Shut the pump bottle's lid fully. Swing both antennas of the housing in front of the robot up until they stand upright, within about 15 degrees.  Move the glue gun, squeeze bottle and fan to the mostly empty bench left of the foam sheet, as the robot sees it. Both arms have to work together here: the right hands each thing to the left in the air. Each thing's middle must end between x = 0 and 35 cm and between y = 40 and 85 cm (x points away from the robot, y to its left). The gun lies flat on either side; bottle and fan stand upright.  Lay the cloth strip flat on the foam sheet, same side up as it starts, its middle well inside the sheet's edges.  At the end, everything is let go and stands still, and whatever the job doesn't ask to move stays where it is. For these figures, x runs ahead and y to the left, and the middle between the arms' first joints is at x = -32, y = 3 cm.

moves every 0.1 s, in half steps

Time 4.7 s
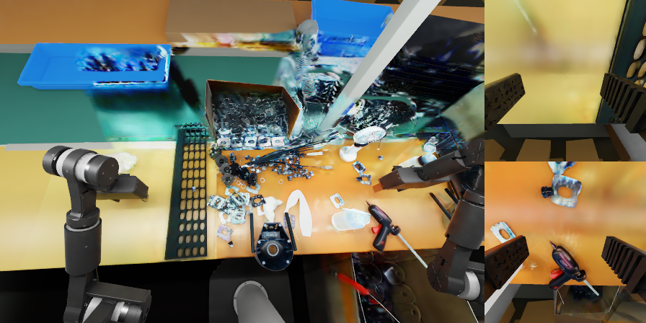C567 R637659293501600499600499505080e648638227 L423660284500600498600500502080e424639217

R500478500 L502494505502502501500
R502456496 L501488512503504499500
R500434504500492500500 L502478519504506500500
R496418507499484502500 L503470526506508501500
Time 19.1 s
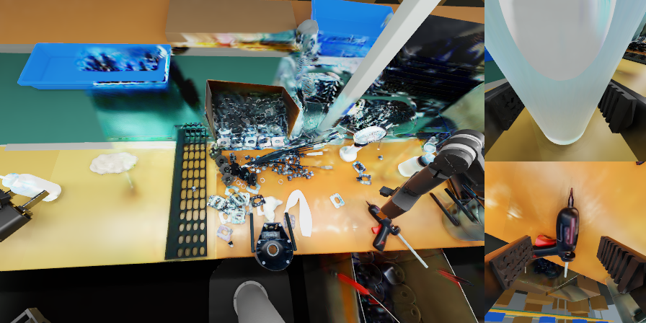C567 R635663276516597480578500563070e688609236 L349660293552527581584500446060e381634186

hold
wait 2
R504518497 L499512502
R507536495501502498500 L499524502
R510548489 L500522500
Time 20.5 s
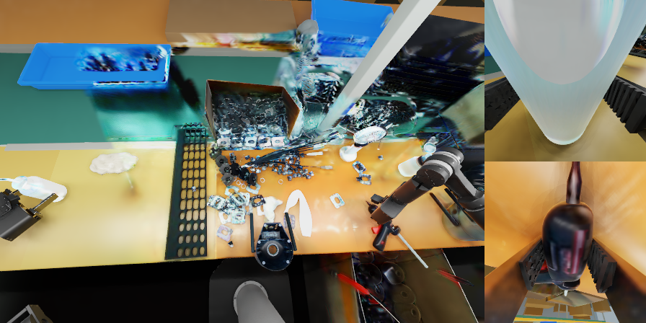C567 R638679273516597481579500562041e690613230 L348667294552526581584499446080e380633187

R500500500500500500460
R500500500500500500460
R500500500500500500460
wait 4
R500478500 L489494481
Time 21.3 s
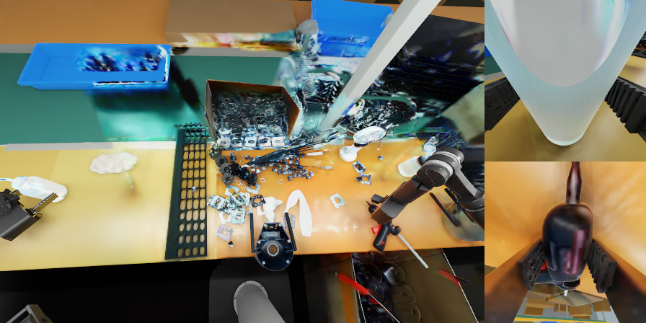C567 R638678273516597480579500561041e690613230 L348666294552525581584500446080e380633187

R500456500 L477488464
R496430503501498503490 L463482444
R493410505 L456480425
R483412512505494504490 L500480427495504493500
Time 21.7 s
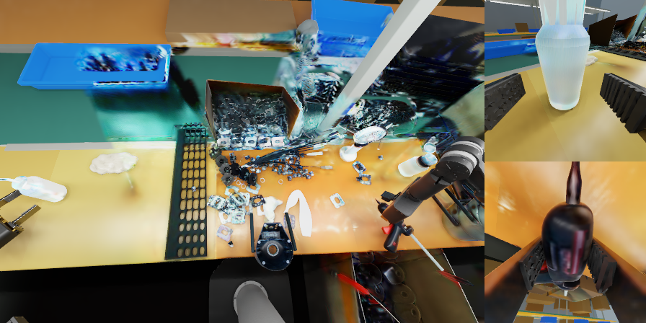C567 R638666272515597479579501562041e691609233 L342662284553525581584500446080e377632182

R472418517505488507490 L550480435491510487500
R452422525506482514490 L593482441490516484500
R431426531510476520490 L619486443488520479500
R410438538514468527490 L630484443486520478495
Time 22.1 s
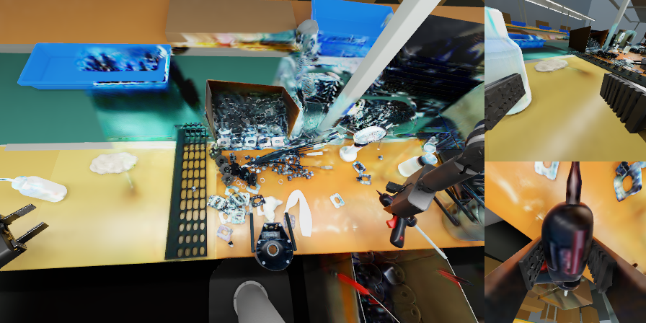C567 R626648278505599487567506574041e687604241 L363656269566523571575482436078e386639171

R393446546514460531490 L632484444486520478495e572540471
R387448545515460532490 L651480460486522478500e582540487
R380450544517460533490 L668472480485524477500
R373448540520460537490 L693466497483528476495
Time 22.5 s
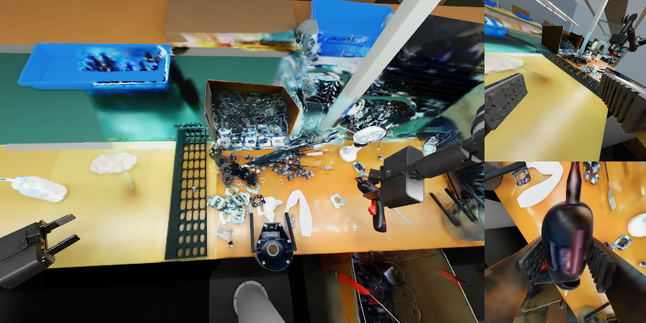C567 R601637287483598498538509592041e678604247 L396651262581518556558462428074e401647167

R369446536523460540490 L707462510484528479495
R364446532526462546490 L664470516489522486500e585522531
R360446527531464551490 L613476515494516490500e565514536
R376456517529470545490 L597478521494514490500
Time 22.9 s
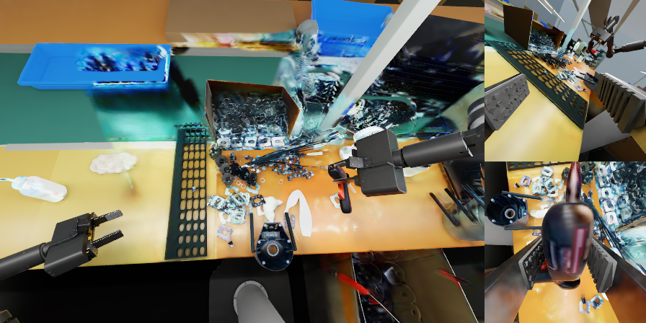C567 R572625295449585509509495599041e669609249 L428646264590514541542449425071e417651171

R395464511523476540490 L599478522494514490500
R398466508523478540490 L602476523492514489500
R395464506526478542490 L607476523491514491500
R390464502527478545490 L609474527493516492495e564500547
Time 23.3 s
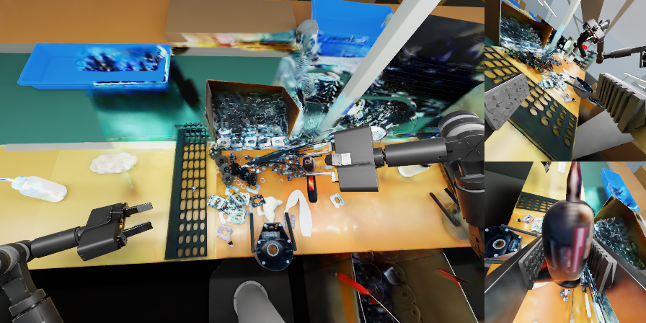C567 R548615297423562513496474596041e661618244 L449642269595510530530441425069e426652178

R388464501527480549490 L612474530494516490495e566498552
R392468498525482548490 L617470535494516490500
R396470498525482545490 L621470535491518491500
R422478495517486533490 L624468538491518491500
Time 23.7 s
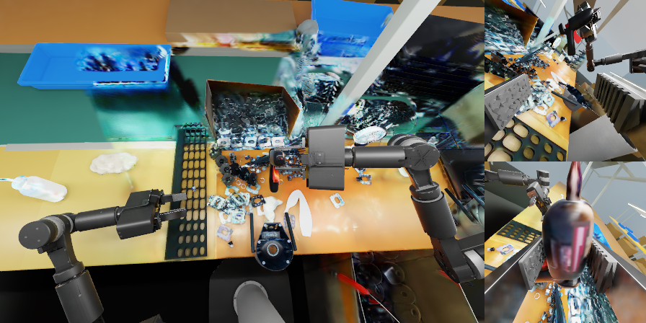C567 R527608298405530511495452588041e647630237 L474636277598506518517435426066e438650189

R446486496509492522490e439530475 L624468538492516489500
R474494498504496511490e464518482 L617472538494516490500e522488542
R492496498 L608472535493516492500e504488542
L576484522493512496500
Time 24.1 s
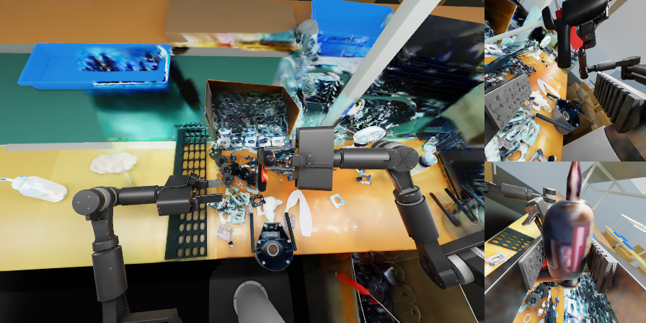C567 R522607297403523509496450586041e640633234 L497631284600501507505429429066e443648198

L548488515497508496500
L525494508e487498509
L507496504e480502499
L499504497
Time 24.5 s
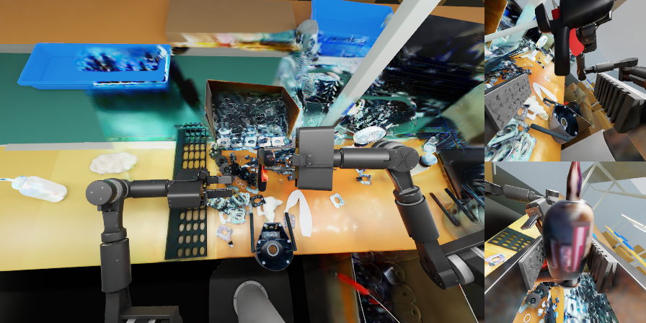C567 R522607297403523509496450586041e640633234 L502629286600499504502429430066e443647201

hold
hold
L521500503
L542500505
L562500506e501502498
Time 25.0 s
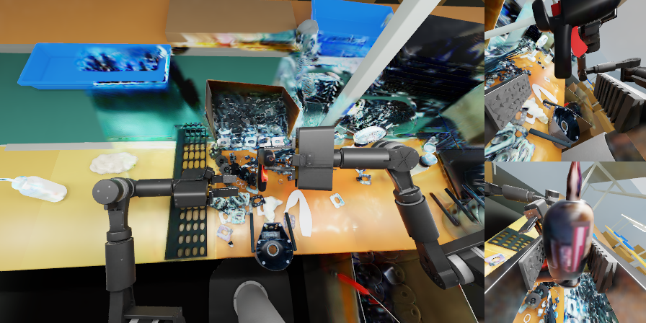C567 R522607297403523509496450586041e640633234 L505629287600500504503429430066e445647201

L573500507e495504497
L571504501
L565500499
L552498499e487502500
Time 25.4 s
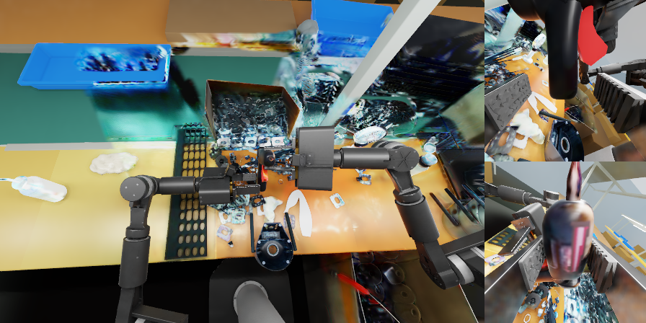C567 R522607297403523509496450586041e640633234 L520629289600500504503429430066e447647201

L536498500e465504503
L515506496499500502460
L504504497499500502460
L501502498500500500460
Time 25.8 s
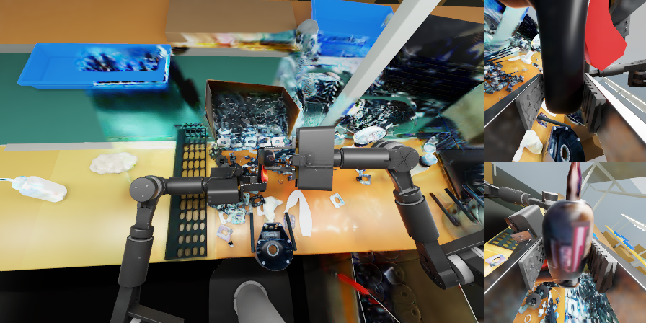C567 R522607297403523509496450587041e640633234 L525629289600499505503429430034e444647202

L500500500500500500466
L500498500500500500467
L500498500500500500467
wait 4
R500500500500500500530
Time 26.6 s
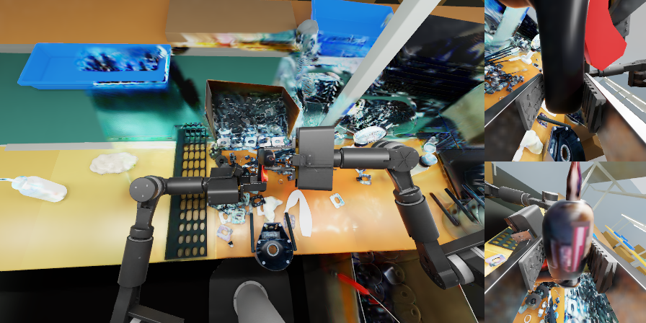C567 R522607297403523509496450586044e640633234 L525629289600500505503429430034e444647202

R500500500500500500530
R500500500499500502522
hold
hold
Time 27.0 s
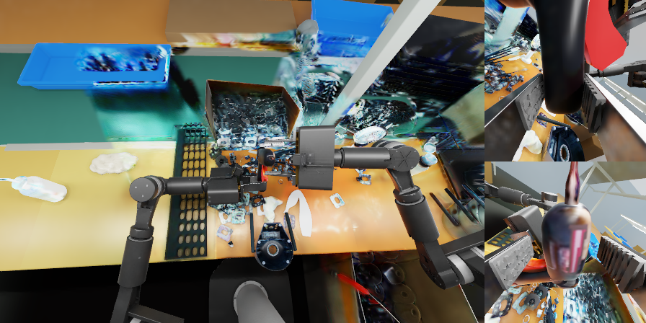C567 R522606297403522509496449586070e640633234 L525629289600500505503429430034e444647202

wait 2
R521496497
R545490495
R580490501499502493500 L480502499e456502503
R605492505498504486500 L459502498e437502501
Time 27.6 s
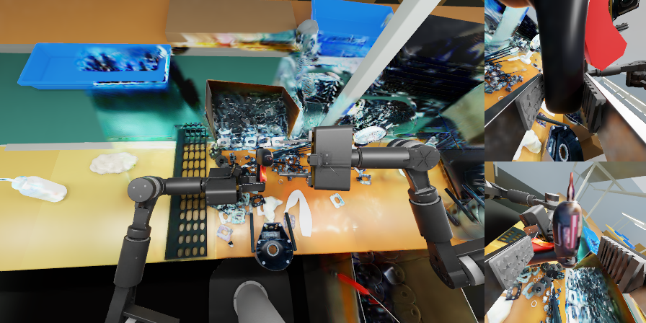C567 R533604297404525509495451587070e649630235 L522629288600499504502429430034e438647202

R625506523494508466500 L422512495503502508490
R636518540491510446500 L399512497505504513490
R644514553490512439500 L379520501511510528490
R646514556488514438500e558398564 L369528500515516538490
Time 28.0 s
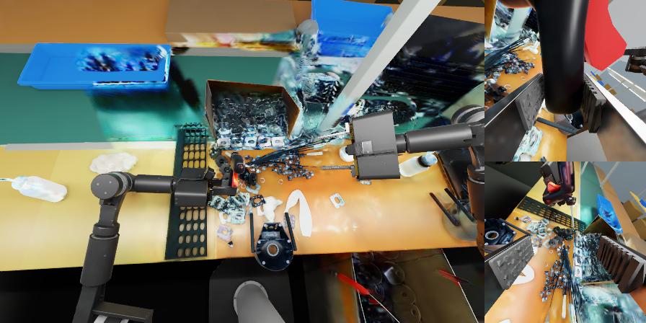C567 R558608302418556510486462591070e667617244 L505633286600510499506432427034e424646204

R654518569485520435494e536396562 L363534502520520550490
R655526578482526431494 L365536503524522556490
R629522572484526441500 L365536503523522558490e411440550
R603518562487524454500 L360538503523524558490e422442542
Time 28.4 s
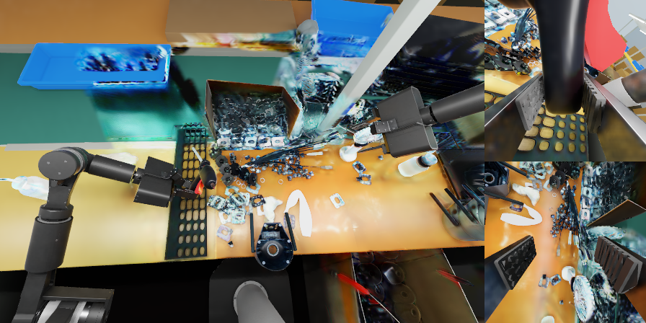C567 R590616316456589511488482598064e672596256 L476641285587548488517449416034e402635215

R599524562486524455495 L365534503523524558490
R600528564485526453500 L367534504523522558490
R594528562484526455500 L366534501523524558490
R584524557484524459500e448452534 L364534500523524558490
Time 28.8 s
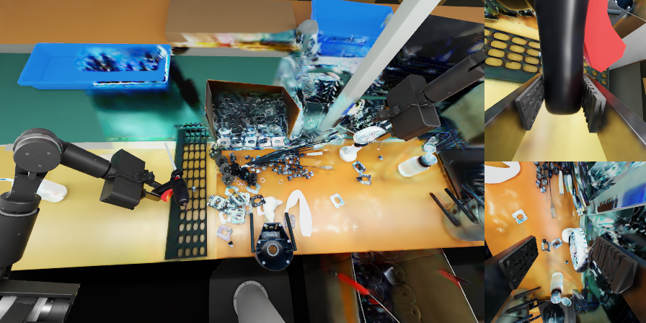C567 R615624331496600504506496600060e666582264 L444650285551585486516475404034e385622220

R559518542489518472500e455468525 L366534501523524558490
R532512529494510481500 L368534497521524557490e450472484
R516506512495506491500 L381538497518520549490e459484475
L402544495516516541490
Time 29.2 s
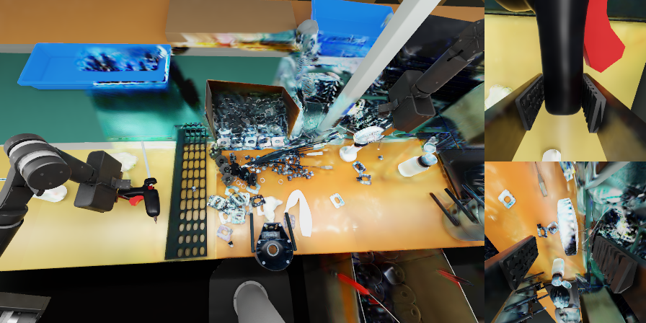C567 R622626336509600499514500599060e660577267 L418657287512599497505497400034e375617217

L436552493508512529490
L465558494504506515490
L482552496501502507490
L495546493
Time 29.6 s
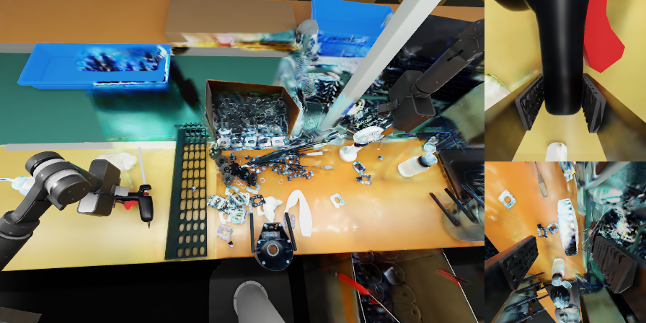C567 R622626336509600499514500599060e660577267 L411667286501600500500500400034e372617213

L499524497
L501506498
hold
hold
R500520504 L498514499
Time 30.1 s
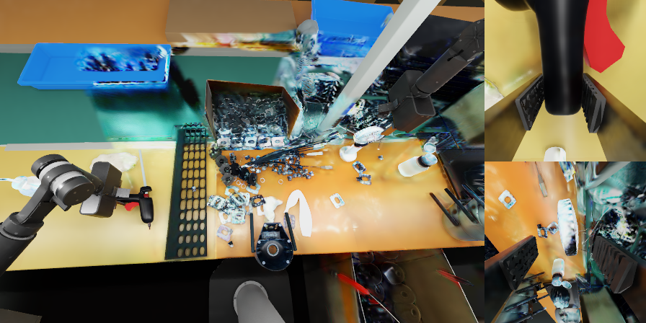C567 R622626337508600499514500599060e659578267 L410671286500600500501500400034e372618212

R498540508500498500500 L500526500
R501554503 L501526498
R503562499 L501520498
R504552497 L501514498
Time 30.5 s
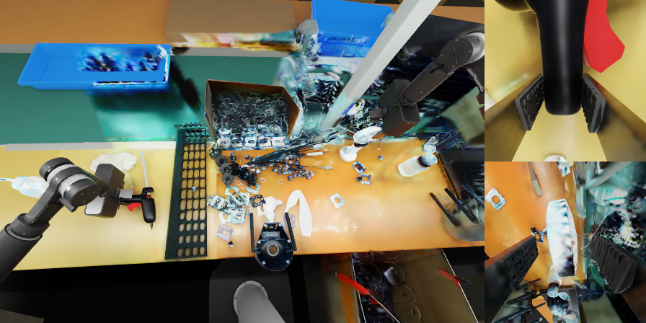C567 R622635338508600500513499599060e659581266 L410675286500600500501500400034e372619211

R504538495 L498512499
R504532497 L500510500
R503530499 L500510500
R503518499500500500460 L500506500500500500527
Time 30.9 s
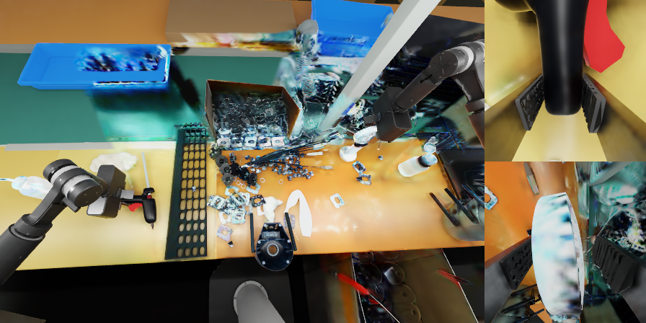C567 R622643338508600500513499599051e659585265 L410677286500600500501500400037e373620210

R501506498500500500460 L501502498500500500527
R501500498500500500460 L500500500500500500519
R500500500500500500474
R500500500500500500477
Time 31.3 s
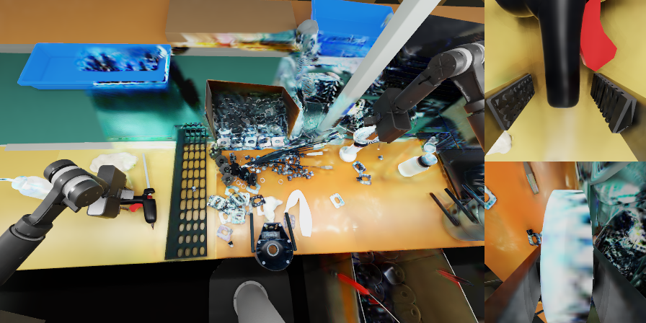C567 R623643337508600499513500599024e659585265 L410677286500600500501500400060e373620210

R500500500500500500477
R500500500500500500477
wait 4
R500478500 L501478498
R500456500 L501456498
R496432498 L507434504502500496500
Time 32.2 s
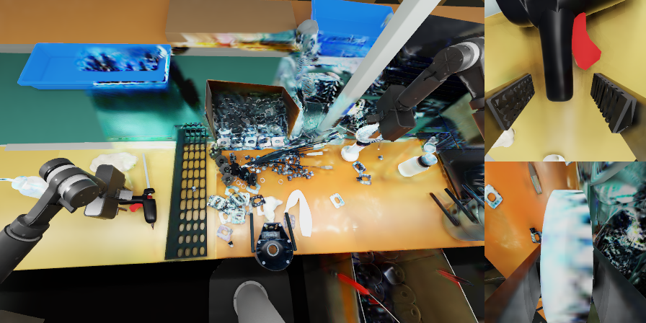C567 R623638337508600498513500599024e659583265 L411672285501600499500499400060e373619211

R492414494500502500490 L513420506503500495500
R477424484500510500490 L547430514503500481500
R462438473502514501490 L582446520501500467500
R436462449499522502490 L611460523501500456504
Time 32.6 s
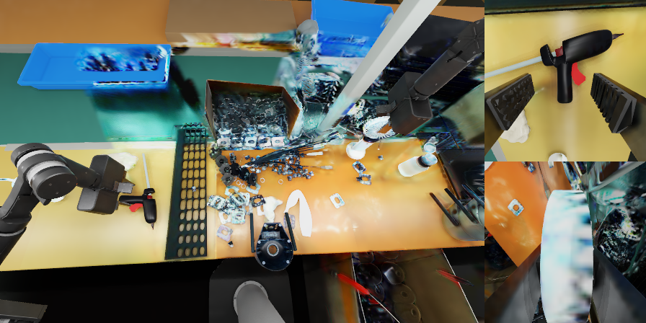C567 R617623331508600497523501597024e658579267 L423659287519598499500499400061e375618215

R416482430498530504490 L632470527501500447500
R401496420497530505490 L650472527500500440500
R399506415496532505490e442562492 L659468526501498438500
R391506422496538505490e424562492 L656468523501498443506e596556505
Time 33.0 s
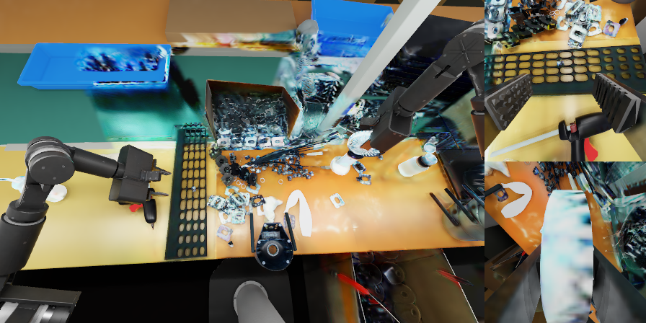C567 R600621316505600494545503589024e650587266 L451652293554584501501501400063e386625218

R381506429497542505490 L650470520500498446506e601554503
R373502440499544502490 L638470519499498453500
R367500453497548501490 L619472516500498460500
R372496466497546501490 L619470516501498458500
